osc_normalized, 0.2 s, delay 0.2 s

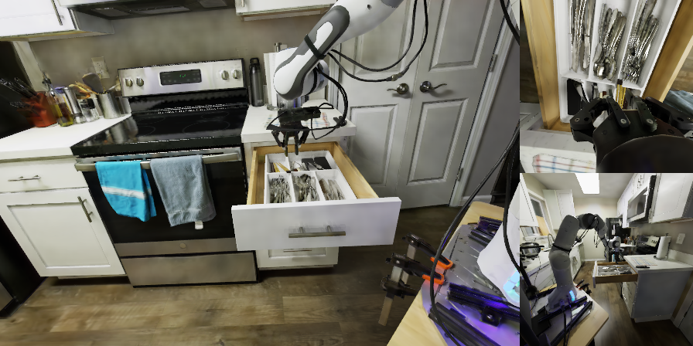R 645 -44 -33, 0 -2 -100, 56 83 -1, 34. Camera 59 607 321, 69 -58 -44, -67 -74 -7

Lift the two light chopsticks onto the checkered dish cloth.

[0.002, 0.000, -0.001, 0.000, 0.000, 0.000, 0.23]
